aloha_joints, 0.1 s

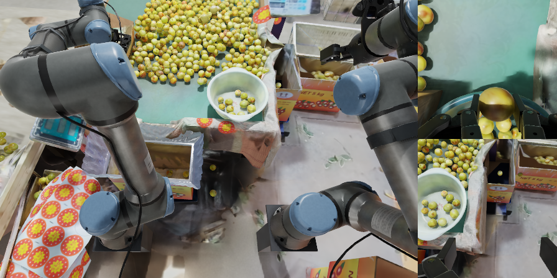R joints -72 -53 -111 -76 81 14, 374 -368 835, 52 1 -86, 0 -100 0, 88. L joints -70 -108 -94 -71 91 113, 590 382 556, -6 1 -100, -100 7 6, 38. Camera -172 15 1333, 50 -2 -87, 0 -100 2
[-1.227, -1.885, -1.638, -1.245, 1.593, 1.965, 0.43, -1.261, -0.923, -1.943, -1.324, 1.419, 0.250, 1.00]

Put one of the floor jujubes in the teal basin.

[-1.032, -2.082, -1.487, -1.285, 1.452, 2.111, 0.00, -1.261, -0.923, -1.943, -1.324, 1.419, 0.250, 1.00]
